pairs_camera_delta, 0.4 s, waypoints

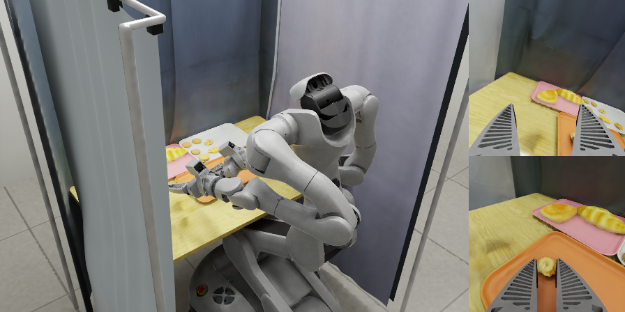R -127 100 1982, -81 43 40, 10 -56 82, 36. L -196 71 1758, -61 -12 79, 65 -65 40, 119. Camera 1235, 0 -83 -56

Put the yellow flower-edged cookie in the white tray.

R: position x=+30 y=-108 z=+113 rotation rx=+0.2 ry=+10.5 rz=+8.0 grip=-2 | L: grip=-1
